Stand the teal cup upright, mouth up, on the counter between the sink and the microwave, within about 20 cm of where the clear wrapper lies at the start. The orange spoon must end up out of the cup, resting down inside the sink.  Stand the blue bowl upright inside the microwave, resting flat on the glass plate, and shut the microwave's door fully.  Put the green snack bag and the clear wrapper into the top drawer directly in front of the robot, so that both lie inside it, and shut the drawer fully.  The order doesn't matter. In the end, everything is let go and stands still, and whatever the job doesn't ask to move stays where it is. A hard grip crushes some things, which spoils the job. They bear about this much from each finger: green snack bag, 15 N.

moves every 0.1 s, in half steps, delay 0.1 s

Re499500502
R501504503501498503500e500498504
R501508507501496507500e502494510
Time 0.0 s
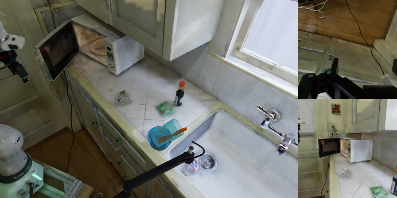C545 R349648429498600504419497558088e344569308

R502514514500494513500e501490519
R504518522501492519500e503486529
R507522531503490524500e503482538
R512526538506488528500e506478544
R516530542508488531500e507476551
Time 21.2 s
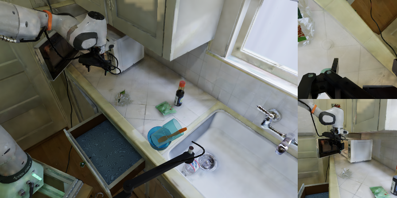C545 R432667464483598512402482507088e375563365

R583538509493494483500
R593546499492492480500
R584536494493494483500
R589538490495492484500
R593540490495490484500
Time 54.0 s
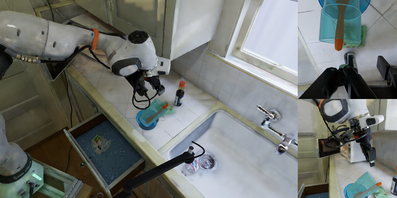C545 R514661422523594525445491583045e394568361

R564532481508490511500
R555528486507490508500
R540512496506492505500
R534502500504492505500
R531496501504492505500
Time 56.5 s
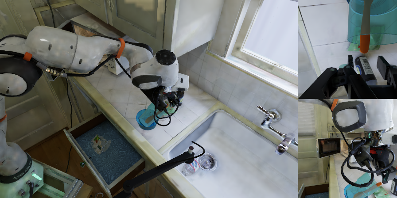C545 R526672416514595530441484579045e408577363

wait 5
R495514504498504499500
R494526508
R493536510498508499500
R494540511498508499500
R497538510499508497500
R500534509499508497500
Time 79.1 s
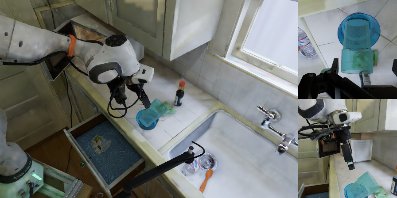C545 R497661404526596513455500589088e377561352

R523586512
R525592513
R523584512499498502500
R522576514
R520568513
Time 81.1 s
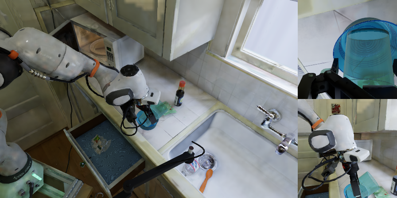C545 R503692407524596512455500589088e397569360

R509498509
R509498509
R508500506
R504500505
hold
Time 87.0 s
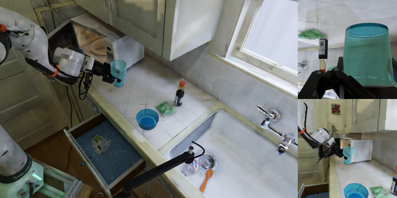C545 R460673468587548513485501599073e378566373

R449554568504498488490
R461568549503498495490
R474574532
R485574519
R486570513
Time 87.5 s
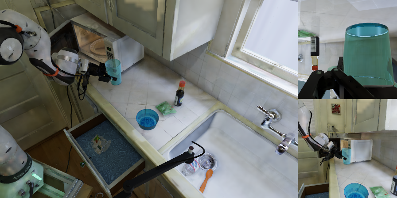C545 R455680476591540514485500599073e380571382

R486564510
R484556510
R484548510
R482546509
R482546509
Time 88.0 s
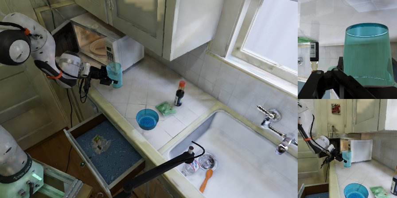C545 R456685476591540513486499599073e382573385

R481542506
R481544506
R481546506
R481542506
R481540506
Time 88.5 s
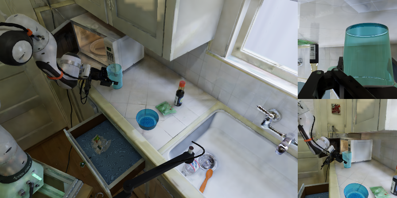C545 R456687476591540514486499599073e383574386

R483534507
R483532507
R481530506
R482530504
R482528504
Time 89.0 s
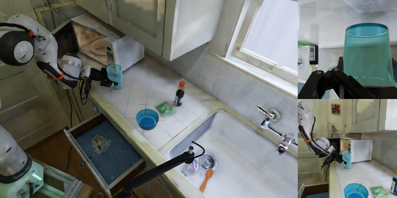C545 R455689477590541514485500599073e383575387

R487522504
R494512503
R498504504
hold
hold
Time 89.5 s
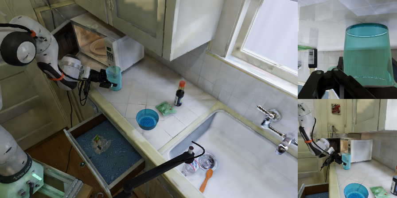C545 R453691477590542514484500599073e384576388

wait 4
R500502496
R500502496500500500515
R500502496500500500515
R500502496498500499515
R500500496498500499510
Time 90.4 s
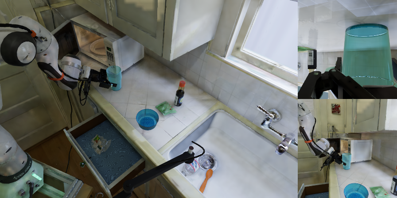C545 R453692477589543514484500599087e384576388

hold
R499496497
R499494497
R501494498
R501494498
R501494498
R501494498
R501494498
R472490492
R443484488
R444484487
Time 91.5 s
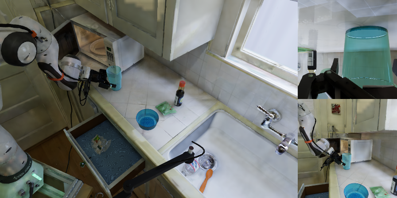C545 R451692478589542515483500599088e383576388

R430480479
R419476474
R432480474500506500500
R424478472503506499500
R419476469503506499500
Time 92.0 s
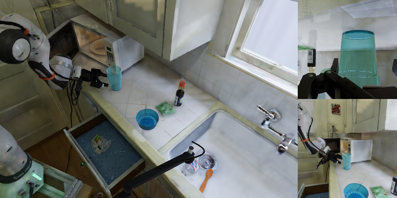C545 R439690477589542516482501598088e379573386

R436482471502508501500
R448480453504516500500
R463478436506524501500
R494482416509532500500
R517482407511538501500
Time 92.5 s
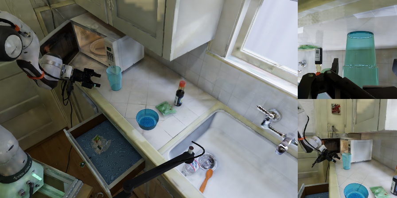C545 R431687471590542510489500599088e375570383

R528486411512536502500
R539488408512538502500
R545488404513540505500
R543490409512538504500
R543490409512538504500
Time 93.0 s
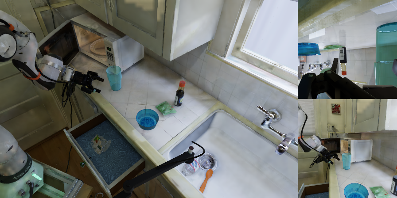C545 R438685456590542494509494599088e374568380

R544490408512540502500
R541492413512538502500
R544494415512538502460
R549496415512540502460
R547498418512538504460
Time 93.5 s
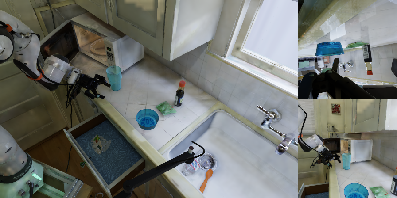C545 R448684442587544478529489595077e375567376

R551500419512540504460
R555500420513540505465
R557502426514538503474
R560504432514538503483
R565506437514538503492
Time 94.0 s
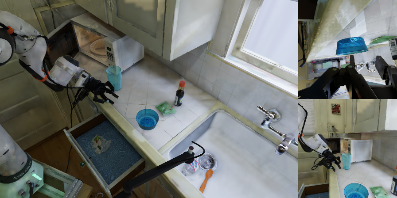C545 R460684427581545462548485586032e378567374

R564510441515540506500
R568514443515540506500
R567518449515538506500
R562524455515536506500
R548526469513530505500
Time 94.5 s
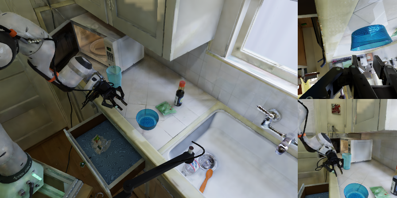C545 R472683414572547449565481573032e382567373

R541526478513526505500
R532524485512522504500
R528522490511520506500
R526522493511518506500
R522520496509516505500
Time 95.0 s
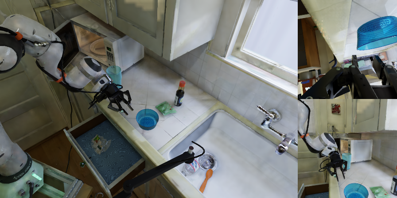C545 R479684408565549443573479565032e386569373

R520520497509514505500
R519520499509514505500
R517520498509514505500
R519518499509512505500
R515518501507510504500
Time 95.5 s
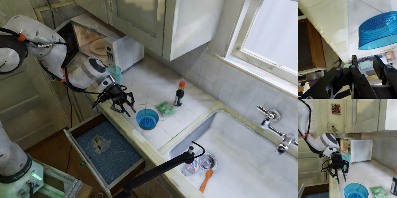C545 R482684405562550440576478561032e388569373

R511518506507508504500
R504518509507508504500
R503516511507506504500
R503516511507506504500
R503516511507506504500
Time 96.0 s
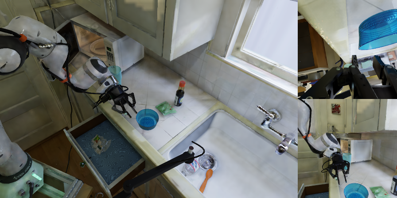C545 R483685405561551440577478560032e389570374

R503514511505506503500
R503510508
R501506507
R498502504
R496498503
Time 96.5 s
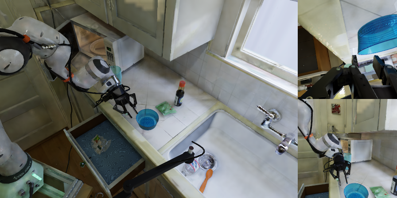C545 R483687406559554439579478557032e390571375

R496496500
R496496498
R499496497
R498496495
R497496496
R497496496
R497496496
R497496496
R512508481
R522516466
R529524457
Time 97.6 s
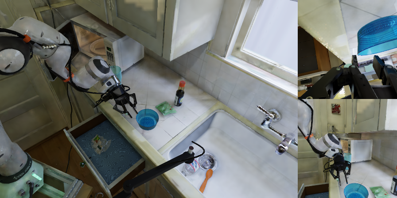C545 R484687405558553439579478556032e390571375

R528526463
R529528470
R528528476
R525528482
R521524486
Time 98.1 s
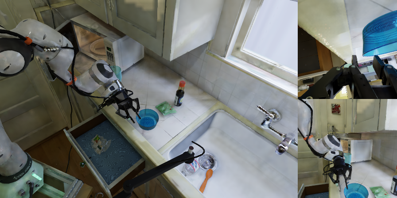C545 R488690399557553438580478556032e392572374

R520524488
R519522490
R522522489
R522522489
R522522489
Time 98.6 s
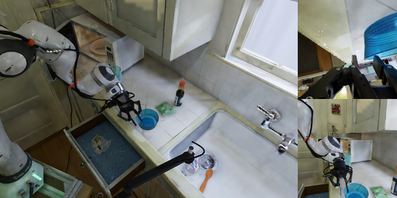C545 R490692397557553438580478556032e393572375

R518520491
R515516497
R513514498
R512512499
R512512499
R512512499
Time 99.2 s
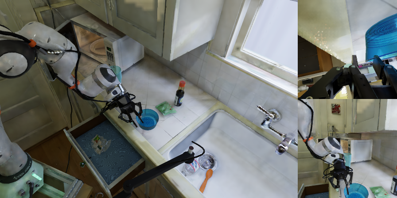C545 R491693396558553438580478556032e394573375

R510512498
R504510500
R500506500
R496500503
R496498503
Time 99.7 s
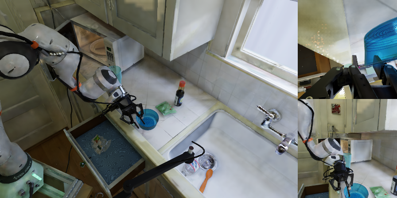C545 R492695395559553439579478557032e395573375

R496496503
R497496501
R498496499
R499496497
R499496497
R499496497
R499496497
R498496499
R498496499500500500468
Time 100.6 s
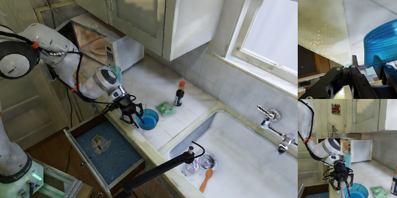C545 R492695396559553440579478557032e395573375

R498496499500500500468
R498496499500500500470
R498496499500500500479
R498498499500500500489
R498498499500500500494
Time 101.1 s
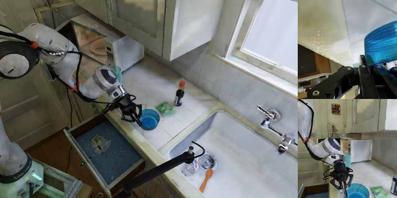C545 R492694396559553440579477557007e395573374

R498500499500500500494
R500500500500500500494
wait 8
R496472503500498500494
R490444506
R465436520499486502494
R438440528496478503494
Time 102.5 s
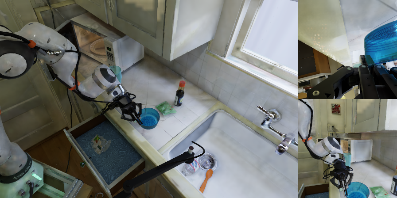C545 R492690397561553441578476558006e392571373

R414452534496472503494
R428468526496476503494
R427476527496474503494
R428480530498472504494
R422482538498468504494
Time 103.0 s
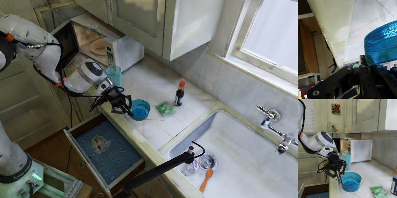C545 R479683403568553450569476568006e382565367

R433484533498472504494
R430482536498470504494
R428480539498466504494
R421480547498462504494
R436482537498470504494
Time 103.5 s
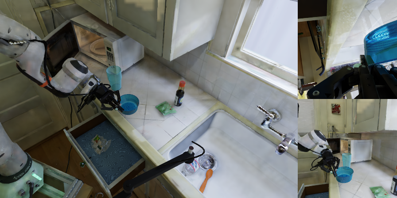C545 R466681411576553462556477580006e373562362

R434482540498468504494
R434482545498464504494
R433482551496462503494
R427480557496458503494
R423480561496456503494
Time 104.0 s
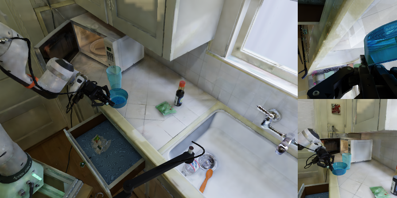C545 R454679419581554478539477589006e365560356

R433482555498460504494
R435482556499458502494
R435482561499454502494
R444484552499460502494
R441484557496458503494
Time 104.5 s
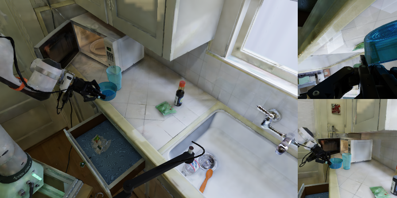C545 R442676430584554499516477596006e358559350

R437484564496456503494
R445486557497462501494
R443486563499460502494
R442488569499458502494
R444488568499462502494
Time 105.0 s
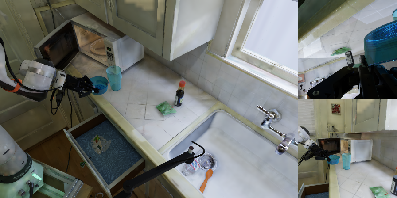C545 R432674440582555519493477597006e355559347

R445488575497464501494
R445488584497464501494
R443488597497462501494
R459488583499470502494
R465492590499474502494
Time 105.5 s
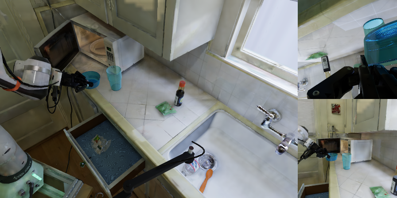C545 R423672451577554535474477594006e354559346

R465498597498474504494
R461502613496474503494
R468506601496478503494
R470508606496480503494
R471510611496480503494
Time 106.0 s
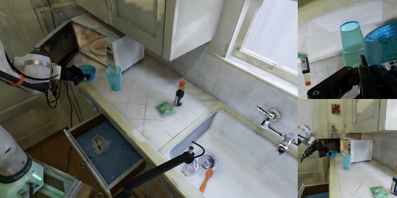C545 R417670464572554544463477590006e356559351

R471510620498480504494
R477510605498484504494
R478512608496484503494
R476512611497484501494
R473510621497482501494
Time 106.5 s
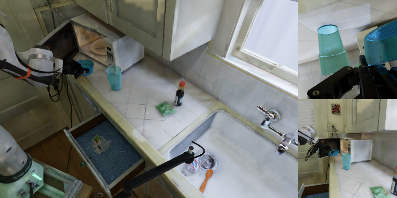C545 R412670478568554550455477586006e361560359

R479510606497484501494
R479510609497484501494
R480510611498484499494
R477510621498484499494
R480512607498486499494
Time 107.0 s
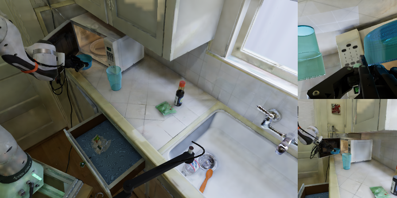C545 R408669493564554556448477582006e366563368

R487514611498486499494
R495514614498488499494
R499514623498488499494
R500514604498490499494
R508518606498492499494
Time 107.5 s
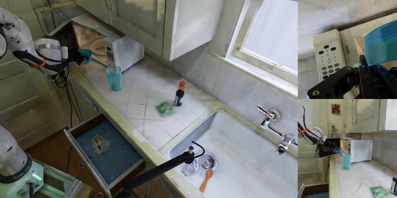C545 R406669509560553560443476579006e372567377

R515520609498492499494
R520518609498494499494
R529520614498494499494
R537524616
R538526610
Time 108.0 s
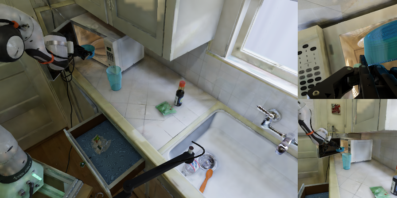C545 R410669523559553562441476577006e377573386

R543528613
R547530613
R544530606
R545530609
R546532612
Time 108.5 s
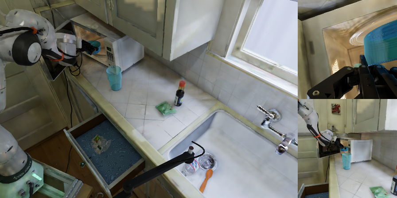C545 R417670538558552562440476576006e383582396

R541530607
R540532604
R538532596
R533530585
R527530573
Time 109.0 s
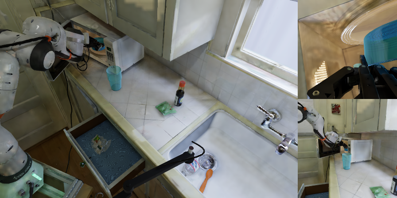C545 R424671551558553562440477577006e388593404

R523530564
R519528555
R517528549
R511526540
R507530533
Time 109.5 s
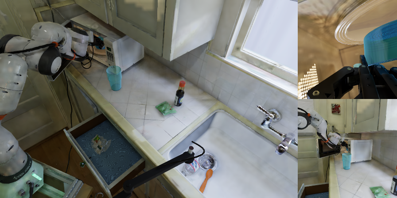C545 R428673558559553561440477577006e389600409

R505532530
R502536526
R501538523
R500534522
R501528521
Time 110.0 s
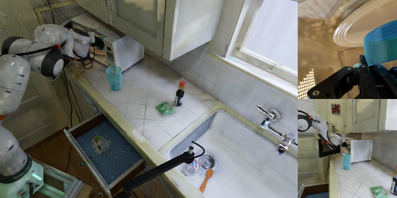C545 R428676559558553561441476577006e390603410

R501522521
R501520519
R500518518
R501518516
R500512513
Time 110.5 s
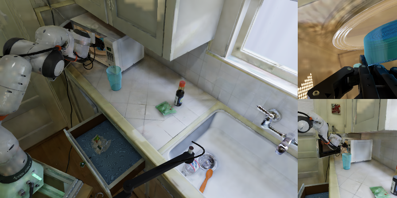C545 R428678560558554561440477577006e389605412

R503506508
R503500504
R503496499
R502496496
R500498496
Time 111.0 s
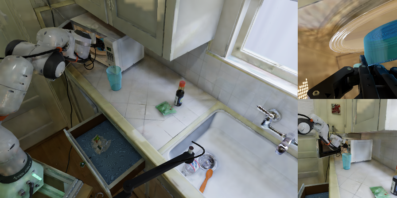C545 R428678562558553562440477576006e389608413

R498500495
R498500495
R498500495
R498500495
R498500495
R498500495
R498500495500500500514
R498500495500500500514
R498500495498500499513
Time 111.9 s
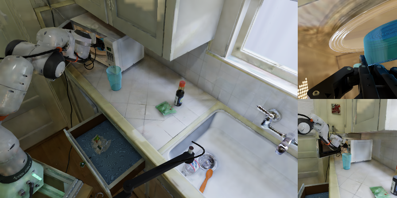C545 R428678562558553562440477576015e389608413

R498500495498500499505
R500500496
R500498496
R500496496
R502496496
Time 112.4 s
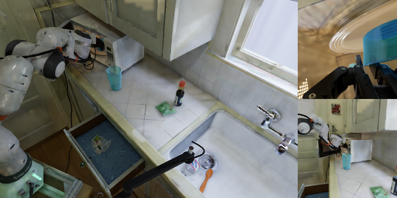C545 R428679562558554562440477576020e389607413

R502498496
hold
R504502497
R483482476
R461462455
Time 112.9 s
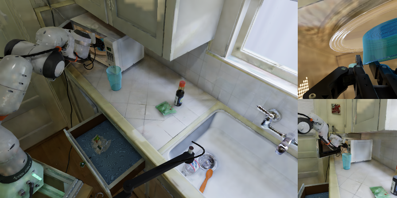C545 R428678561558554561439478576020e388604411

R442440429
R432426410
R437418384504500502500
R446416361504498502500
R451406355499498502480
